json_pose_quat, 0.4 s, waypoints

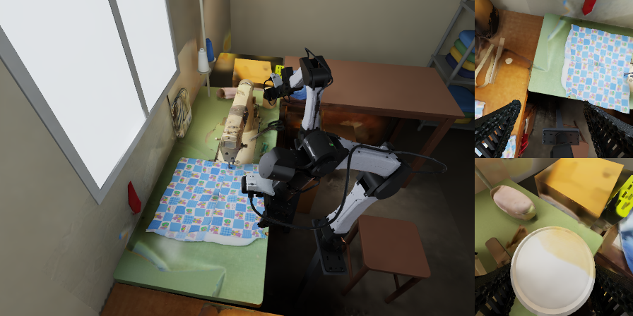R 136 -649 76, 42 -64 -64, -85 -52 -4, 83. L 269 274 329, 48 1 -88, 0 -100 -1, 94. Camera 337 680 964, -1 -68 -73, -100 1 0
{"right": {"position": [0.136, -0.649, 0.076], "rotation": [0.191, 0.788, -0.449, 0.376], "gripper": 0.083}, "left": {"position": [0.269, 0.274, 0.329], "rotation": [0.004, -0.969, 0.001, -0.246], "gripper": 0.094}}

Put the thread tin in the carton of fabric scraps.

{"right": {"position": [0.139, -0.654, 0.081], "rotation": [0.205, 0.788, -0.421, 0.400], "gripper": 0.042}}
